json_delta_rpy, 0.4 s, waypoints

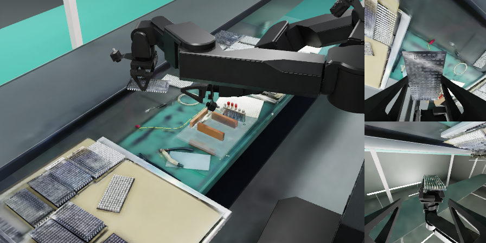R 510 60 209, 92 40 -1, -40 92 1, 99. L 618 137 217, 0 1 -100, 38 -93 -1, 67. Camera -34 1019 892, 40 -69 -61, -86 -50 0

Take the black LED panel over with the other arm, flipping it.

{"right": {"position": {"x": 6.5, "y": 13.9, "z": 2.2}, "rotation": {"roll": -0.5, "pitch": -0.3, "yaw": 0.5}, "grip": 1.00}, "left": {"position": {"x": 3.3, "y": -8.7, "z": 4.5}, "rotation": {"roll": -0.1, "pitch": -0.3, "yaw": 2.6}, "grip": 0.56}}
